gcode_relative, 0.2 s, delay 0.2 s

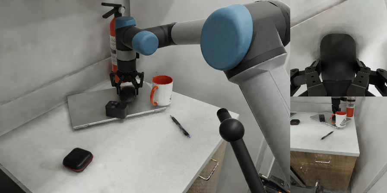R 778 -96 41, 0 0 -100, -81 -58 0, 58. Camera 165 543 549, 54 -67 -51, -78 -63 0

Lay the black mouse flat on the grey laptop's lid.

G91 G1 X-0.1 Y-0.3 Z-0.5 A0.0 B0.0 C0.0 S78.0
